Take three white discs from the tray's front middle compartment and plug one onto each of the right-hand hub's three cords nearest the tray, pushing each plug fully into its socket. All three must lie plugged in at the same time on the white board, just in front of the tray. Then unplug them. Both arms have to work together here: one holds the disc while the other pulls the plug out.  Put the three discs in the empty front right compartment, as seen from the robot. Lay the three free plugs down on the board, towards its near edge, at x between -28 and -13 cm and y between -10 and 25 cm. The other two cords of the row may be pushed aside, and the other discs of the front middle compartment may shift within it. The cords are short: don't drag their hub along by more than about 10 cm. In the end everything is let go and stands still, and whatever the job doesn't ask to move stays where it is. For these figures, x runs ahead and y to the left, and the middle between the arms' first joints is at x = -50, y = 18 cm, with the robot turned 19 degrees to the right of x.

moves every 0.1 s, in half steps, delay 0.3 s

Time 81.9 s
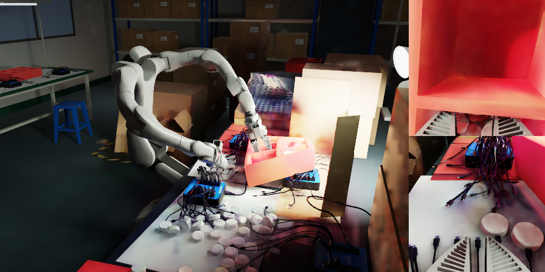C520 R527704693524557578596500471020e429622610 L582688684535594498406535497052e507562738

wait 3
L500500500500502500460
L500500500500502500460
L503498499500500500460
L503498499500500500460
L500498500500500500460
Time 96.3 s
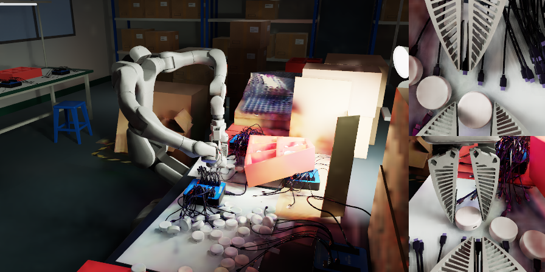C520 R524704694518558580598493483008e431622611 L523708710504599486401506515048e518564780

R499498504 L504492491499526497490
R504498508 L506494492501534496490
R503498509 L505494489499538494490e496488495
R503500509 L506492487499540494490e498488496
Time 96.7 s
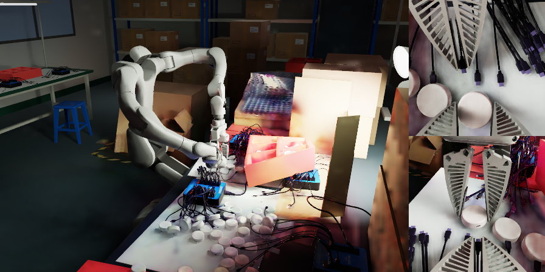C520 R523704694516557580599489488008e432623611 L524708709504599486406508534048e517562778

R504498508 L502496494499522497490
R504498505 L502494494498506499490
R503498502 L502496497
R504498501 L501496498
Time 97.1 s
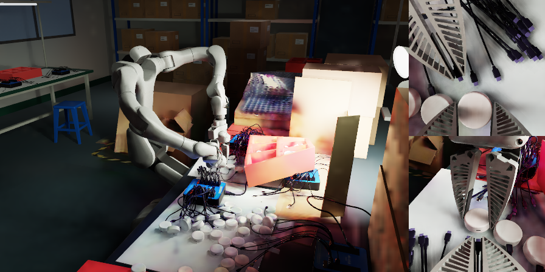C520 R523704695516557580599489489008e432623611 L525708708503599485417511555048e517560777

R504498501
L503498499
hold
hold
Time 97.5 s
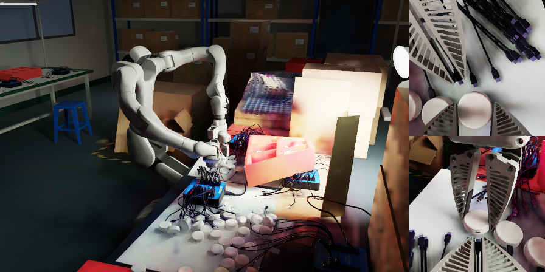C520 R523704695516557580599489488008e432623611 L524707708503599485417511555048e517560777

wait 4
R498500506498498499493
R496500512
R498500513501498498493
R501500513
R501502513
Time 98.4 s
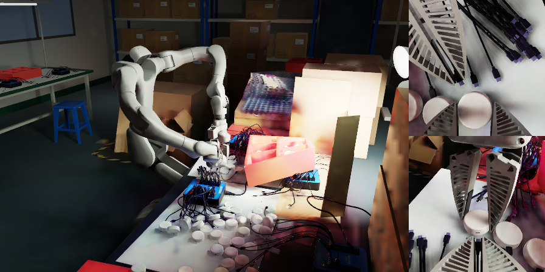C520 R523704697516558580599488489008e433623612 L525707708504599485417511555048e517560777

R499504512
R498504510
R498504510
R496502512
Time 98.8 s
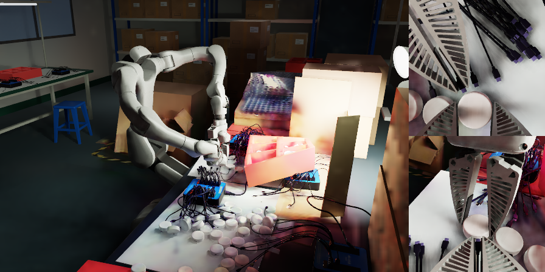C520 R524704699516557580599487490008e433623612 L525707708504599485417511555048e517560777

R496502517
R497500518 L499498497
R499498519 L499498497
R498500513
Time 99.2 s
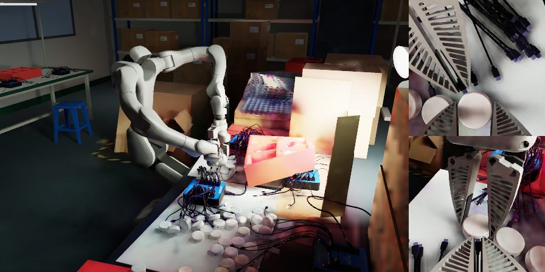C520 R524705700516558580599488490008e434623612 L525707708504599485417511555048e517560777

R498498510
R497498508 L498498496
R497498508 L496498495
R497498508 L496498495
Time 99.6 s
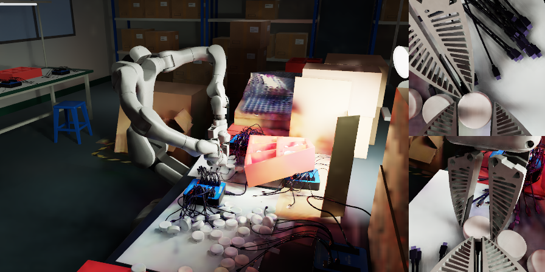C520 R524705701516558580599488489008e434623613 L525707709504599485417511555048e517560777

R497498508 L498498496
R497498508 L499498494
R497498508 L497498493
R497498508 L496498495
R496498502500498500514 L496498495500500500514
R496498495500498500513 L499498494500500500510
R494496488500498500511 L498488496499496502509
R495496479 L497482505501494503500
R496496478 L500480507502492501500
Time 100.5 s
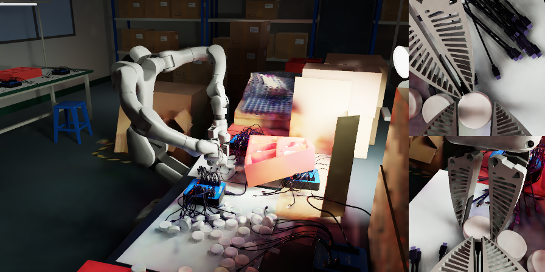C520 R524705701515558580599488490018e434623613 L525707708504599485417512555055e517559778

R498494482 L500488510502480504500
R499492484 L502496511502468508500
R500492490 L501504513503476507500
R501494496 L501504516503474507500
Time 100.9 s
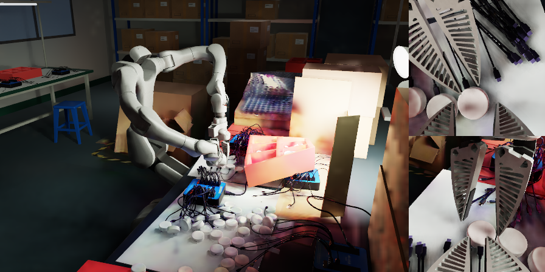C520 R523704699515558580599488491019e433623612 L525704708504599485415511551056e517558779

R501494498 L500502514503466509500
R501496498 L500504514504478505500
R501496498 L500506514504478505500e505524513
R501496498 L497502515503468509500e505526518
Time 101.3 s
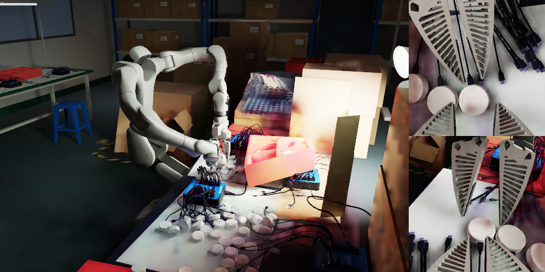C520 R522704697515559580599488491019e433622611 L525703709501599486405505530056e517561781

R501496498 L496508519504476508500
R501496498 L496508512502492504500
L494504505
L495502504
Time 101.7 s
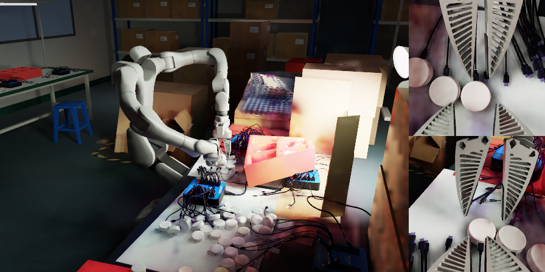C520 R522704697515558580599488491019e433622611 L526703711500599487401502514056e517563783

L496502502
L496502502
L496502502
hold
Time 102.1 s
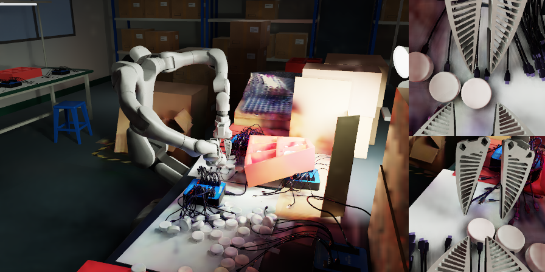C520 R523703697515558580599488491019e433622611 L526703711500599487401501513056e518564783

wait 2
R503502499502504504500 L498502499498488499500
R504504501502506508500 L498504496498478499500
R504510501502506511500 L497508498497474501500
R503510502502504511500 L498508499497474501500
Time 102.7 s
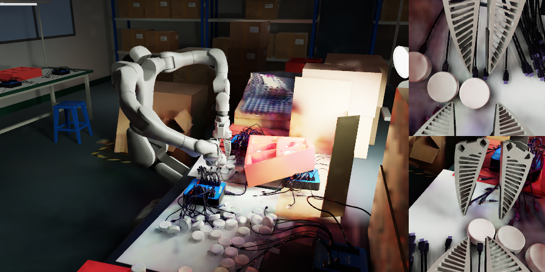C520 R523703697515557580599488490019e433622611 L526703711500599487401501510056e518565784

R504510501503504509500 L499508497497474501500
R503508502503506509500 L499506494497474501500
R502510504502504508500 L498504492497474501500
R501512506500502507500 L500504493497474501500
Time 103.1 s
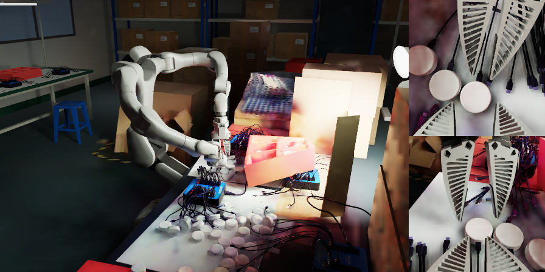C520 R524704697514557581599495486019e434623612 L525704710503599485400501492056e518568785

R501510506 L501504491496474499500
R499508504 L501504491496474499500
R498510503 L498506492496476499500
R498510503 L497508493497476501500
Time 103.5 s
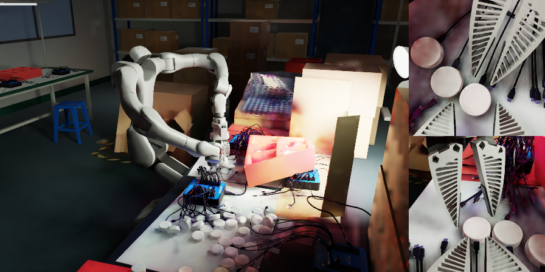C520 R525705698514557581599500484019e435624613 L525705709505599484404501474056e518571787

R498508503 L498506496499486502500
R498506503 L499508497
R498508503 L501510498
R497508505 L501510498
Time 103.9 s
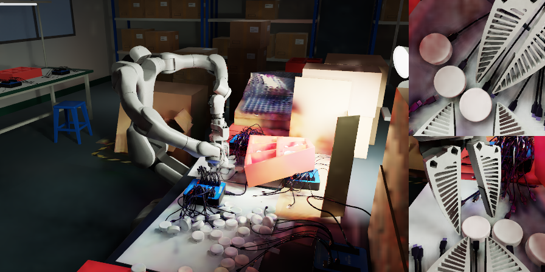C520 R525706698514557581599500483019e436624614 L525706707508598483408500460056e518573787

R497506505 L501506498
R498506503 L499508497
R498508503 L502510497
R498510503 L501512498
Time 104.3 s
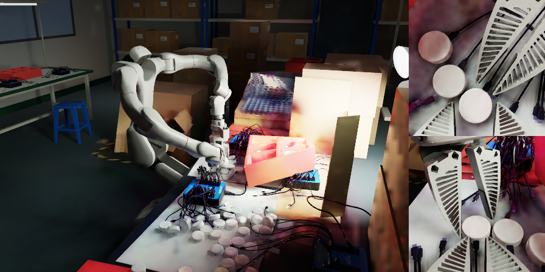C520 R525706698514557581599500483019e436624614 L525708707507598483409500460056e518574787

R498508503 L501508498
R499504502
R499504502
R498504499
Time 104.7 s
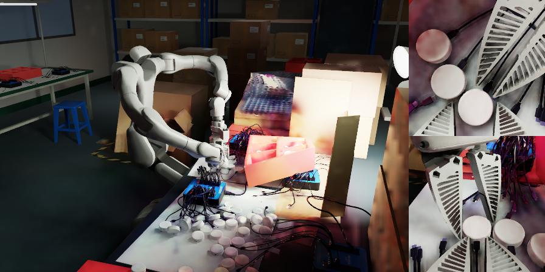C520 R525707699513557581599500483019e436625614 L525710707507598483409500460056e518575787

R498504499
R498504499
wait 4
R500500500500500500481 L500500500498498499460
R500500500500500500481 L500500500498498499460
R500500500500500500493 L499500502500500500460
R500500500500500500493 L499498502500500500460
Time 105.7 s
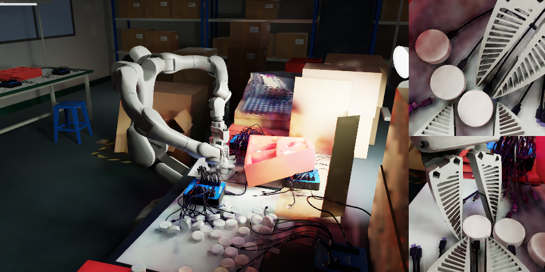C520 R525707698513557581599500483008e436625615 L525710707508598483409500459048e518575787

R500500500500500500493 L499498502500500500460
hold
hold
R499500494
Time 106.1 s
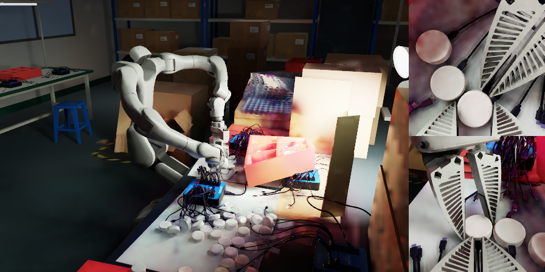C520 R524707699513557581599500484008e436625615 L525710707508598482409500459048e518575787

R500500490
R499500487
R500500483
R499500480
R499500480
R496484485 L502474501
R497470483 L502446501500498500490
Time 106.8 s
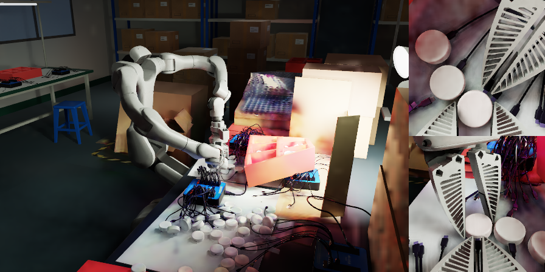C520 R524707697513557581599500484008e436625614 L525710707508598482409500459048e518575787

R490468486500496500493 L518432488496492495490
R482472490498492499493 L530430477492486490490
R479476492498490499493 L534430472491484489490e491478523
R469486493496486499493 L537436467490484490490e494480513
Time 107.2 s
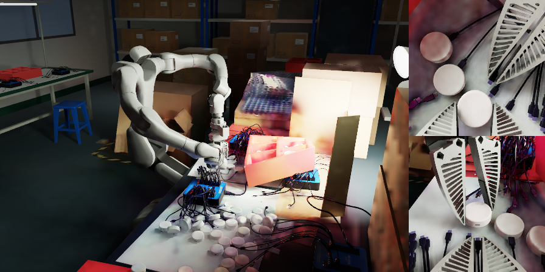C520 R522705694512558581599501485008e434623612 L525702707509598482410500457048e518571789

R460494494496484499493 L537446465491484492490
R459494496496482499493 L541444458490484490490
R476496496497488501493 L528462471493492493490
R477494498497488498493 L527470468495492494490
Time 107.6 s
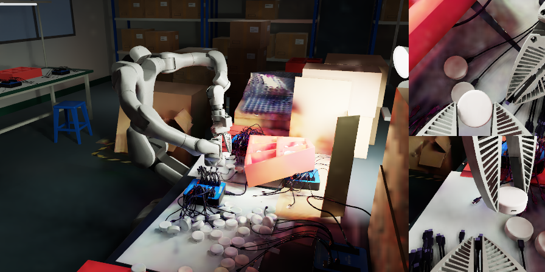C520 R517702693506559580600500492008e434621611 L531691702516596479414503448048e517567791

R465496498496486499493 L535466456493490495490e500470468
R458496498496482499493 L547458447493488493490e500464461
R475496497497488498493 L533466462495492494490
R476496500498488499493 L531470463495492494490
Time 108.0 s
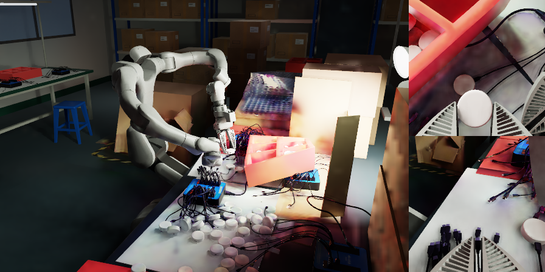C520 R509702692497562579600500504008e434619610 L538683695522594476419504441048e516563789

R465496498496486499493 L538466456495488494490
R459496496496482499493 L545460446493488493490e495466458
R475494497497488501493 L530472464493492495490e492464465
R475498497496490499493 L535470461495494494490
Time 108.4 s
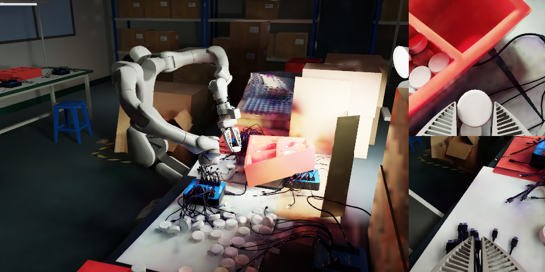C520 R503702692490564576599500513008e434618609 L545677687528592474424505436048e516558783

R465498498496484499493 L544468450493490493490
R459496496496482499493 L547466443493488493490
R477496498498490499493 L530480464495494497490e493480464
R478498500498490499493e507480493 L531498466497496498490e492486458
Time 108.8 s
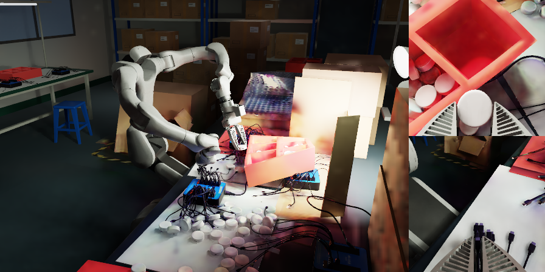C520 R496702692482566573597500523008e434617609 L552671679533590473428505431048e515554776

R472504495496488499493e512478494 L550498452496494495490
R483494500498488496493 L556502444495494497490
R489494502499492497493 L530506464
R494502501 L529520472
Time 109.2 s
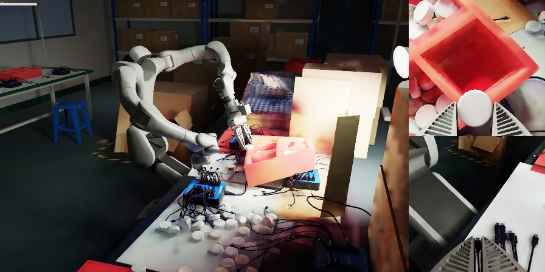C520 R490704691477567570595501530008e434616608 L559669673536589472431506428048e515552770

R499506502 L540532464
R500512500e513490502 L549540458
R497508501e514486500 L528530473
R512494501 L527532475
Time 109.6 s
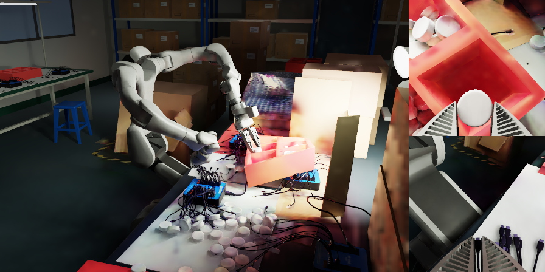C520 R488704691475568569594500534008e435614608 L569672664538588471433504426048e514556760

R508496503 L536538469
R503500502 L537540467
R503500502 L525532474
R501502503 L517530483
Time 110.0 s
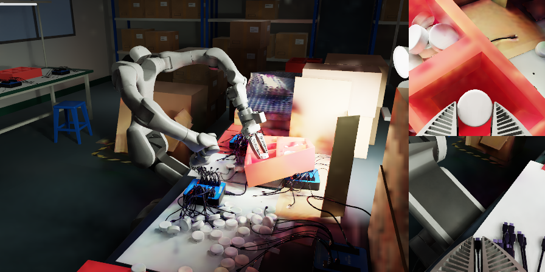C520 R487706691474568568594500535008e436613608 L576677659538588471433504426048e513561751

R499502504e512488501 L512532486
Re513484499 L508530489
R513492502 L507524490
R510492502 L505516493
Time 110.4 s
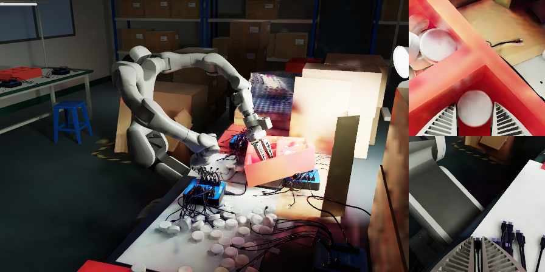C520 R486708691474568568594501535008e437613608 L582683655538588471433505426048e510567741

R503496502 L502514497
R503496502 L502516497
R503498502 L502516497
Re512488501 L499514497e499514497
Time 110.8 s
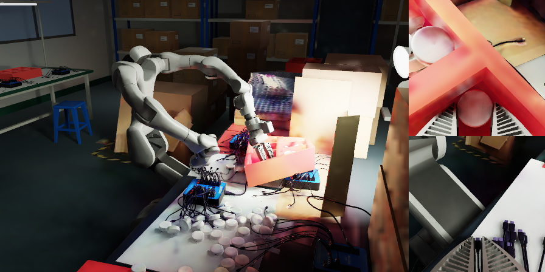C520 R487707691474568568594501535008e438611608 L583686653538588471433504426048e508571737

Re512488501 L499514497e501514498
R509496501 L500516500
R506498502 L500512500
L498506496
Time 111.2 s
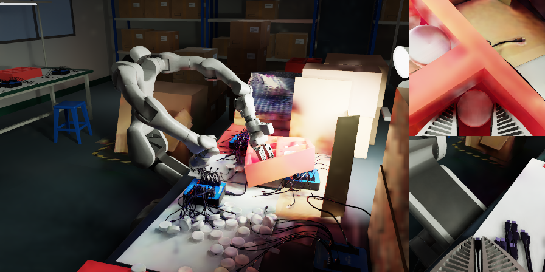C520 R487708691474568569594501534008e439611608 L584688653538588471432505426048e507572736

L498504499
L498504499
hold
hold
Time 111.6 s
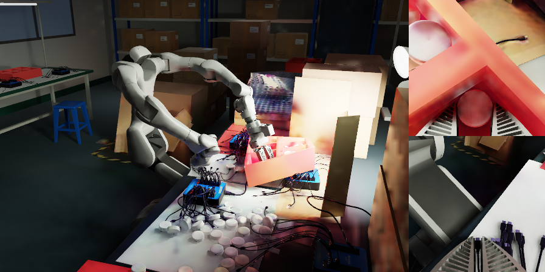C520 R488707691475568569594500534008e439610608 L584689653538588471433505426048e507574735

hold
hold
hold
R500500500500500500514 L501500498500498500514
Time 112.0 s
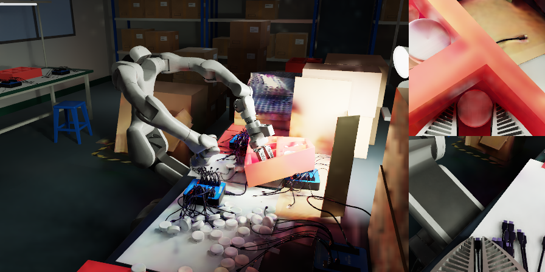C520 R488707691474568569594500535008e439610608 L584690653538588471433505426048e507574735

R500500500500500500512 L500500500500498500512
R500500500500500500510 L498500499500500500511
hold
hold
hold
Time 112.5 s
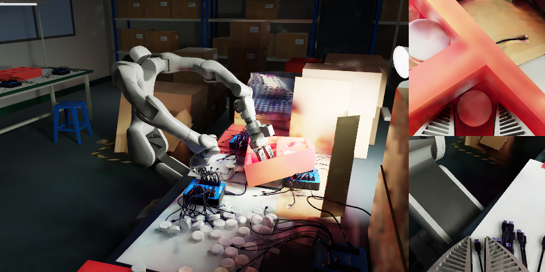C520 R488707691474568569594500535018e439610608 L583690653538588472433505426058e507574735

hold
R501490498 L493476507
R501478498 L484452513
R512478496500504500500 L478438524
R525482493502508501500 L473438532
R529484493502510501500 L472442534
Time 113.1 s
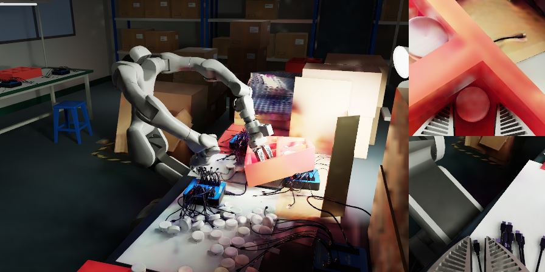C520 R488705691475568569594500535018e439609608 L581686654537588472433505426058e509571740

R542492495503514499500 L468446536e522470576
R551498497503518499500 L461450539500502500500e518474576
R554504499504520501500 L456460545502504501500
R533504501503512502500 L475472529
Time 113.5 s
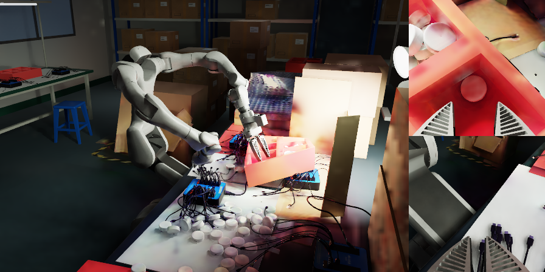C520 R494702691479567572596500528018e440609608 L574675660538588471433505426058e514563753

R532506500502512501500 L475482529502508501500
R543502501504516501500 L457490541502514504500
R552502499504520501500 L447490551504518505500
R530504502502512501500 L470494536503512502500
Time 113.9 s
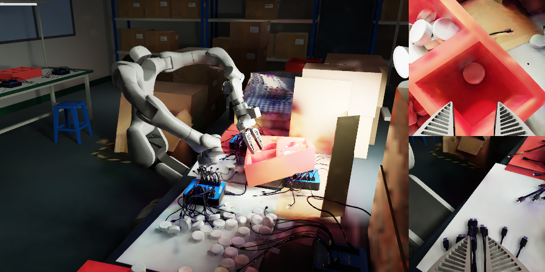C520 R503702690487565575598499517018e440610609 L567670666536589471430505429058e516559764

R533504501503512502500 L472504534506514502500
R549502503504518501500 L459516542507522505500e497490532
R552506499504518501500 L452518547507524507500
R552506499504518501500 L454516549508524506500
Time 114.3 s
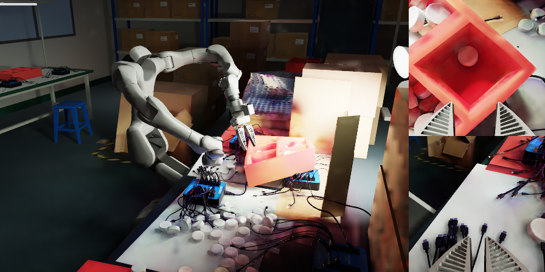C520 R512702690495563578600499507018e441612610 L558670674530591470423504437058e516556773

R555506502504520501500 L453518550508524506500
R552504502504520501500 L453520550507524507500
R550504501506518502500 L459528549505522506500
R550506501505518503500 L462538551507520505500e504528537
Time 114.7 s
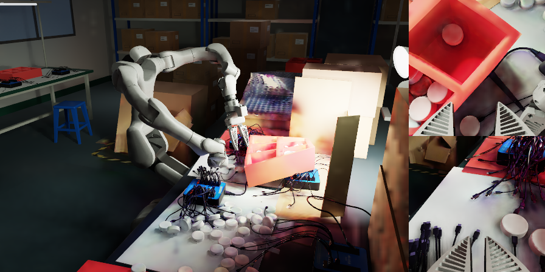C520 R523703690506560580600499493018e442614612 L547674683520593470413503451058e516556779

R550508501503520502500 L459548552507518505500e505534535
R530504502502512501500 L470536536504510505500
R506502502e497512505 L485542529502506504500
Re495510504 L493556531503506502500
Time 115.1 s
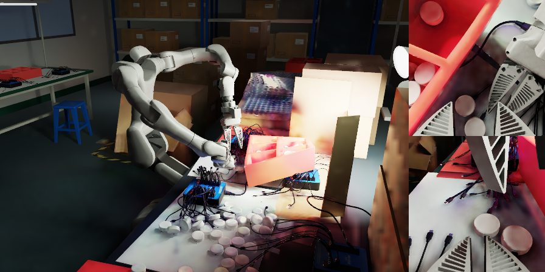C520 R534703690517558580598500479018e443617614 L540680692512595471406501465058e516558785

R488510499 L488566535503504502500
R492508497 L491544520
R494506498 L494538515
R496504499 L500538514e503532514
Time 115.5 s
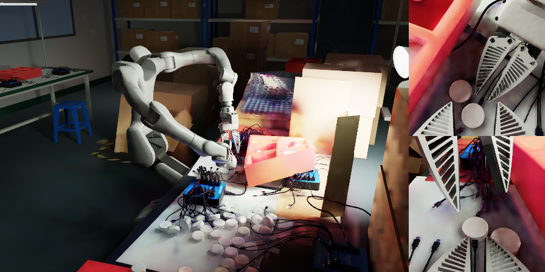C520 R536703691519557580597500477018e443618615 L538690698510596473405501468058e516563789

L498536513e501532513
L494532515
L496526512
L499520509
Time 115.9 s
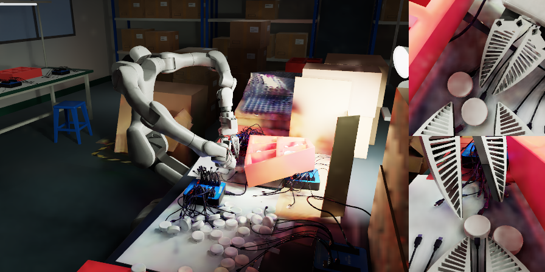C520 R536703691518557580597501478018e443618615 L538696700510596472405500468058e517568791

L498516506
L499514504
L499512504
L501512506
